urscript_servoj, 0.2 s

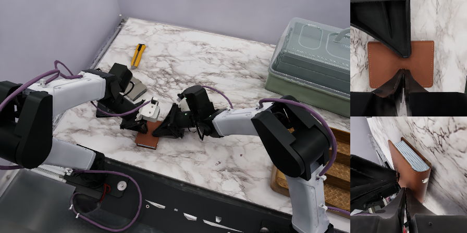R joints 54 125 70 17 -36 66, 200 175 31, -9 86 -50, 3 -50 -86, 0. L joints -3 75 37 -48 44 82, 190 210 44, 2 -69 -72, -100 -6 3, 0. Camera -119 0 714, 49 16 -85, 30 -95 -1
servoj([0.9355, 2.1896, 1.2263, 0.2898, -0.6212, 1.1463]) # right
rq_move(255) # right
servoj([-0.0515, 1.3055, 0.6452, -0.8291, 0.7691, 1.4266]) # left
rq_move(255) # left

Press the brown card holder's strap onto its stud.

servoj([0.9375, 2.1867, 1.2266, 0.2731, -0.5969, 1.1473]) # right
servoj([-0.0593, 1.2868, 0.6369, -0.8206, 0.7341, 1.4191]) # left
